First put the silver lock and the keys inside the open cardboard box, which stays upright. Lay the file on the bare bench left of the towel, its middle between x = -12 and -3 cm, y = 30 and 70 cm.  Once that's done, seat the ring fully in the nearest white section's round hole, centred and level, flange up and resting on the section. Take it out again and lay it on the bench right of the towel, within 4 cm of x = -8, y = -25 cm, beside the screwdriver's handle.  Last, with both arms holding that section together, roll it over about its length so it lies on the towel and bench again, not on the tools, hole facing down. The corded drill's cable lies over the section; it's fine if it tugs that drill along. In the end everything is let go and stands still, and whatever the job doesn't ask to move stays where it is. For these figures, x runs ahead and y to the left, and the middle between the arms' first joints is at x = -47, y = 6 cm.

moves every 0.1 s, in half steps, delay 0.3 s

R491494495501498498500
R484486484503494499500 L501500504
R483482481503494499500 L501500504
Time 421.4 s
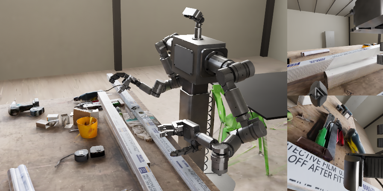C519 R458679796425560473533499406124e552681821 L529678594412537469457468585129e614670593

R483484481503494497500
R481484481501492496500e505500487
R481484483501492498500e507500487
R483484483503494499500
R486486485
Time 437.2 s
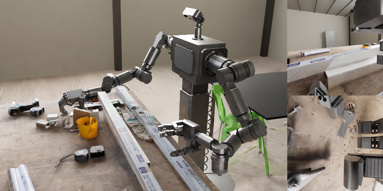C519 R382707752490599491599510492042e493657809 L529678594412537469457468585129e615670593

R500504500
R500504500
R499504502500500500494
R500506500498500499494
R500506500
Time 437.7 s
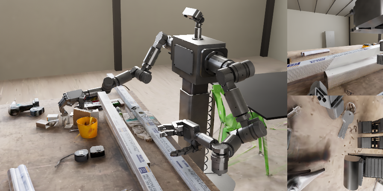C519 R382707752490599491599510492042e493656809 L529678594412537469457468585129e615670593

R499504502
R500504500
R500504500
R500504500502500501493
R501506503502500501493
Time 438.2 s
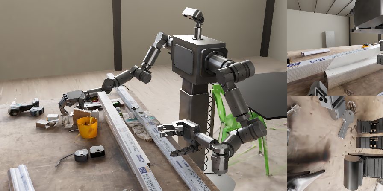C519 R382708752490599490599509492034e492655810 L529678594412537469457468585129e615670593

R502506501
hold
hold
R500500500501500498494
R500500500501500498494
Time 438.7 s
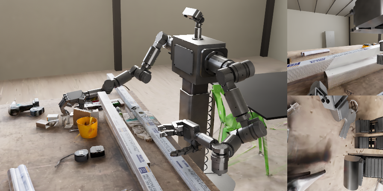C519 R382709752489599491599510491025e491655809 L529678594412537469457468585129e615670593

hold
hold
hold
hold
hold
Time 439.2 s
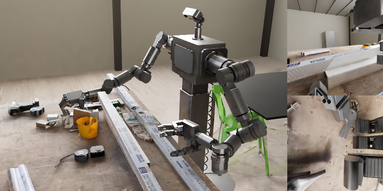C519 R382709752490599492599509492020e492655809 L529678594412537469457468585129e615670593

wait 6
R501500509500504500500
R502500518500510500500
R505502515498510499500
R507502511496508499500
R506502513498508499500
R504502512498508499500
R504500508498508499500
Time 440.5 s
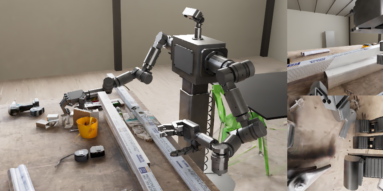C519 R382709755489599493599510486020e495658808 L529678594412537469457468585129e615670593

R503500510500506500500
R504502508498506499500
R504502508
R504500508500504500500
R502500507500506500500
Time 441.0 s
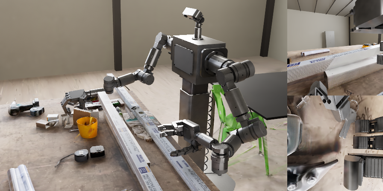C519 R383709758488599493597510480020e499661807 L529678594412537469457468585129e615670593

R502502505
R502502505
R502500505500504500500
R501500504
R501502503
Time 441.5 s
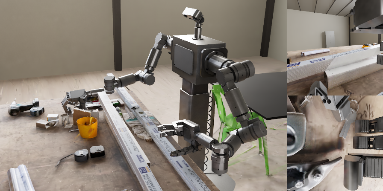C519 R384709760488599493597510476020e501662806 L529678594412537469457468585129e615670593

R502500505500502500500
R502500507
R501502504500504500500
R501502504
R502500505500504500500
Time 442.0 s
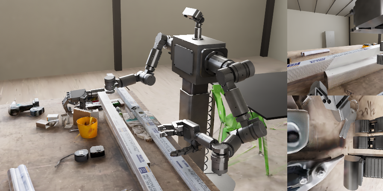C519 R384709761488599493596510474020e502663805 L529678594412537469457468585129e615670593

R502500505
R501502504
R501502504501502498500
hold
hold
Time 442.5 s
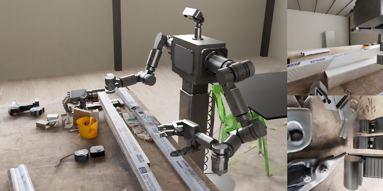C519 R384709762488599493595510472020e503663805 L529678594412537469457468585129e615670593

hold
hold
R502500501500502500516
R500500500500500500516
R500500500500500500509
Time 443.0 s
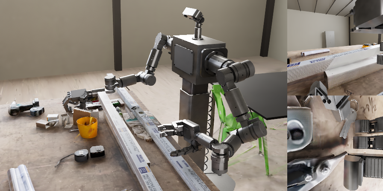C519 R384709763488599494595509471020e503663805 L529678594412537469457468585129e615670593

R500500500500500500507
R500500500500500500506
R500500500500500500506
R502490501500500500512
R502478501500500500512
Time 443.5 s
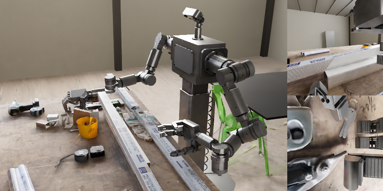C519 R384709763488599494595510470028e503663805 L529678594412537469457468585129e615670593

R501472496496500499507
R501472496
R500476500
R501478498501512492509
R501476498503522484509
R502480494501526479512
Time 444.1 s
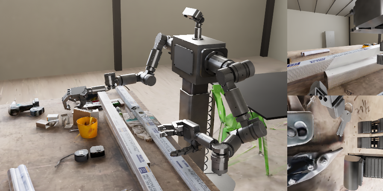C519 R385704763489599494595509470040e503663806 L529678594412537469457468585129e615670593

R501486492502526477509
R509488486503524480512
R517484483502522482509
R513488486501516485500
R514488484500510494507
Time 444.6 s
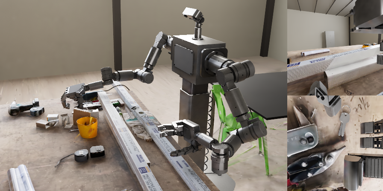C519 R386700763504600498588495452057e497657801 L529678594412537469457468585129e615670593

R520490484501506496507
R521492482499504496500
R521492482499504496500
R521490482501506496500
R521490482499506496500
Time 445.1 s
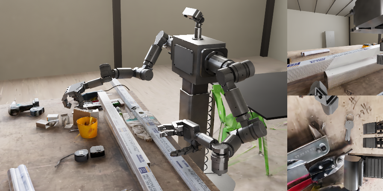C519 R390697759513599498580488442068e495651792 L529678594412537469457468585129e615670593

R521492482499504496500
R515494486501504496500
R517492487501504496507
R520490484501504496507
R522490480499504496500
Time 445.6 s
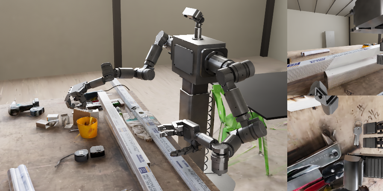C519 R396696755518598498577485438068e497651787 L529678594412537469457468585129e615670593

R521492482499506496500
R521492482499506496500
R521490482501504496500
R520490484501504496500
R517492487
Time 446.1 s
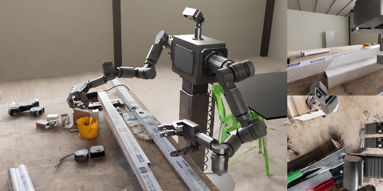C519 R401694751521598498574483435074e498648782 L529678594412537469457468585129e615670593

R515494488501504498507
R515494488499504496508
R515494488
R513494488501504498500
R512496489e490488499
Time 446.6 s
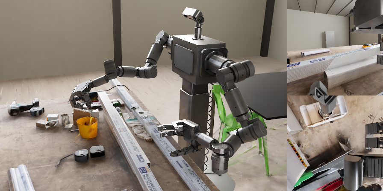C519 R406692747524597498571481432079e499646779 L529678594412537469457468585129e615670593

R510494491501502498500e490492503
R508496494
R509496493499502497500
R506496494
R506496494
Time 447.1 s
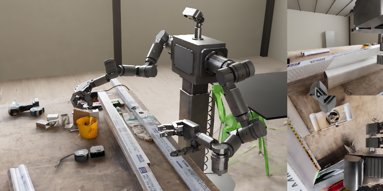C519 R409690745525597498569481430081e499644777 L529678594412537469457468585129e615670593

R506498494501502498500
R506498496e492490499
R504496495
R503498497
R505498498
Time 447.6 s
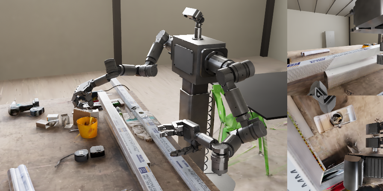C519 R411690743527596498567479429081e499642776 L529678594412537469457468585129e615670593

R506498496501502498500
R504500495e491490501
R503498497
R503498499
R503498497
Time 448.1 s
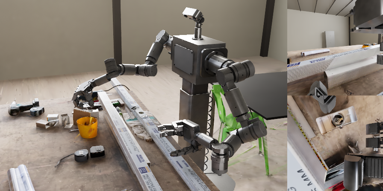C519 R412689742528596498566479428081e498641776 L529678594412537469457468585129e615670593

R506498496501502498500
R505498498
R503498497
R503500497
R503498497
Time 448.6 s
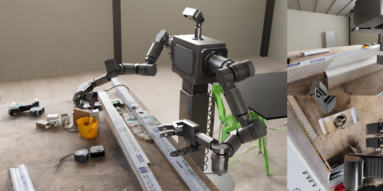C519 R413689742529596498566479428081e497640775 L529678594412537469457468585129e615670593

Re492496506
Re491496507
hold
hold
hold
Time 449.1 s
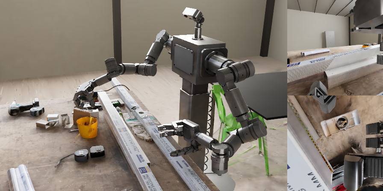C519 R413688741529596498566479428081e497640775 L529678594412537469457468585129e615670593

hold
R501510498500502500500
R501520496501504503500
R503520499
R503518499503502503500
R503516499503502503500
R503514499504502501500
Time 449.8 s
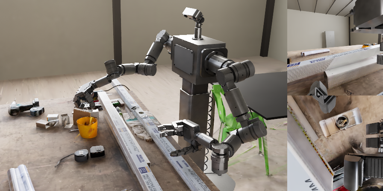C519 R413691741528596498564480426081e496639775 L529678594412537469457468585129e615670593

R503514499e492478493
R501506498502500501500
R500508500
R500510500
R500510500
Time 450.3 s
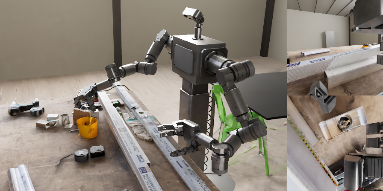C519 R414695740526597499563482425081e496636773 L529678594412537469457468585129e615670593

R500510500
R500508500
R500506500
R500506500
R500506500
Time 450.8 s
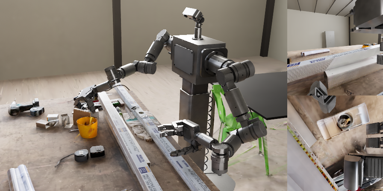C519 R414697741526597500563483425081e496635773 L529678594412537469457468585129e615670593

R500504500
R500504500
R500504500
R500504500
R500504500e492482497
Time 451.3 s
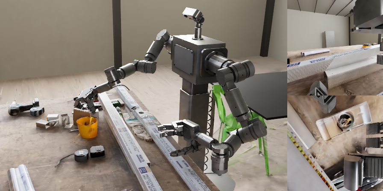C519 R414699741526597500563483425081e495633772 L529678594412537469457468585129e615670593

R500506500e492480497
R500506500
R499504502
R500504500
R500504500
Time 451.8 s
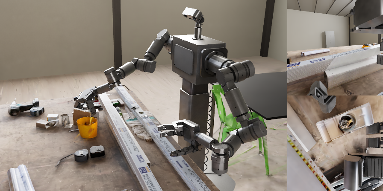C519 R414700740526597500564483425081e494631772 L529678594412537469457468585129e615670593

R500504500
hold
R500500500502500501474
R498500499502500501474
R498500499500502500511
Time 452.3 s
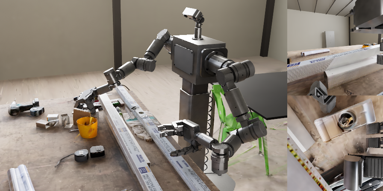C519 R414701741526597500564483425081e494629771 L529678594412537469457468585129e615670593

hold
hold
hold
hold
R500502500500500500489
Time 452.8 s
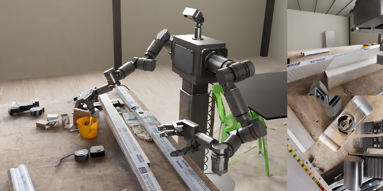C519 R414701741525597500563483425054e494629771 L529678594412537469457468585129e615670593

R500500500500500500489
hold
hold
hold
hold
R500500500500500500491
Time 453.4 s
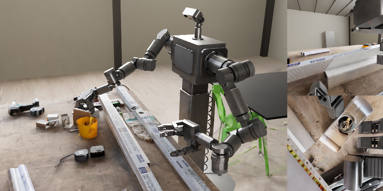C519 R414701741525597500563483425042e494629771 L529678594412537469457468585129e615670593

R500500500500500500491
hold
hold
hold
hold
hold
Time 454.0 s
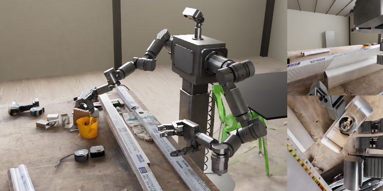C519 R414701741525597500564484425035e494629771 L529678594412537469457468585129e615670593

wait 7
R493500502500498500500
R486498504500496500500
R484498503500494500500
R485498505
R490498503
R491500501500496500500
R491500501e495516513
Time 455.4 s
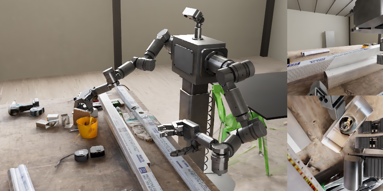C519 R412701741525597500566483426034e494629772 L529678594412537469457468585129e615670593

R490500503500496500500e495518515
R492502504
R492502504
R492500504500498500500
R493500502e492504510
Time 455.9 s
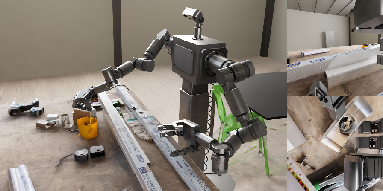C519 R409700741525597501568483428034e493630773 L529678594412537469457468585129e615670593

R493500502500498500500
R493500502e493504508
R496500501e493504508
R496502501500498500500e492504510
R496502501e490502509
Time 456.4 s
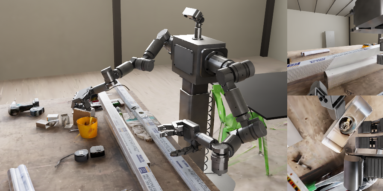C519 R407701742525597501569483430034e492629774 L529678594412537469457468585129e615670593

R496500501e490500509
R496500501500498500500e490500509
R495502502
R495500502
R496500501
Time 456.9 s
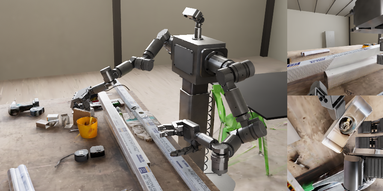C519 R406700742525597501570483431034e491629774 L529678594412537469457468585129e615670593

R496500501500498500500
R496502501
R496502501
R498500499500500500526
R500500500500500500526
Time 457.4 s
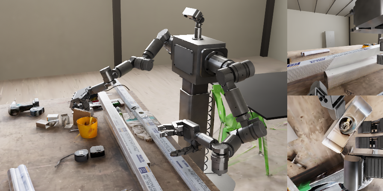C519 R405701742524597502571483432034e491628775 L529678594412537469457468585129e615670593

R500500500500500500511
hold
hold
hold
hold
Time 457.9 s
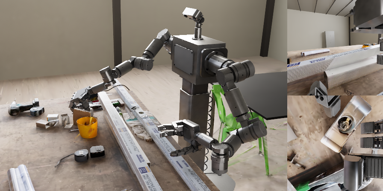C519 R405701743525597502571483432056e491629775 L529678594412537469457468585129e615670593

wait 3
R499488502
R499476502
R496472499503500499500
R499482502499496502500
R501482503e495398473
R500468506e500426481
R497478501
R493488508497490503500
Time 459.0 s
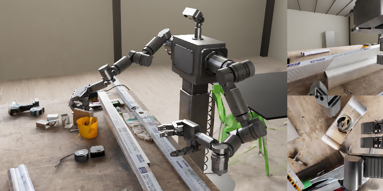C519 R404697743525597502571483432057e489618773 L529678594412537469457468585129e615670593

R487488514495480509500
R483482517499478510500
R490488511500484506500e504472501
R487496514497484508500e501482503
R481500519495478509500
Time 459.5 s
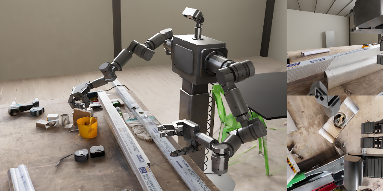C519 R402693746521598501578484439057e491603768 L529678594412537469457468585129e615670593

R483502524499476508500
R485504520499478510494
R483508519499478510494
R481510523500476511500
R488506515502486507500
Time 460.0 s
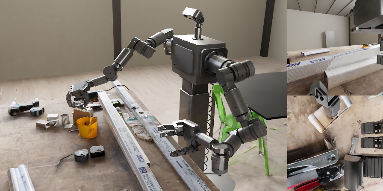C519 R398691750512599499588489454055e492598767 L529678594412537469457468585129e615670593

R489510513502488505500e475504529
R485514514495484507500e466510541
R481514519495482509500
R483514517499484508500
R486516516500486506496
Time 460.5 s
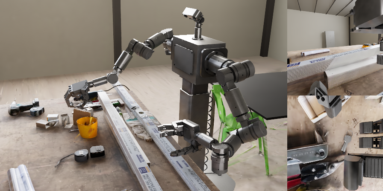C519 R394693752505600498595495470050e489602770 L529678594412537469457468585129e615670593

R487516514498486506500e470518551
R487514512498488506500
R487512512498490506500
R490510509496490505500
R490510509497492503500
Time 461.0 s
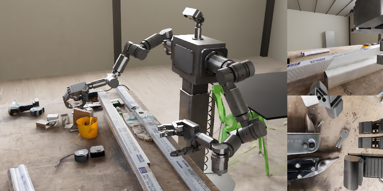C519 R390697756499600496599500483045e483607780 L529678594412537469457468585129e615670593

R493508508499494504500
R493508508499494504500
R494508506499494502500
R494506506499494502500
R494506504499494504500
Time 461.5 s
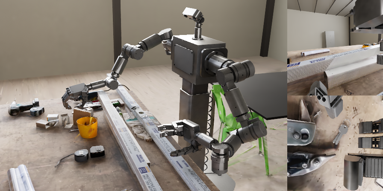C519 R388700758495600493600504491046e479612789 L529678594412537469457468585129e615670593

R494506506
R495506507499496502500
R496504505e495512526
R496504505499496502500
R497504503
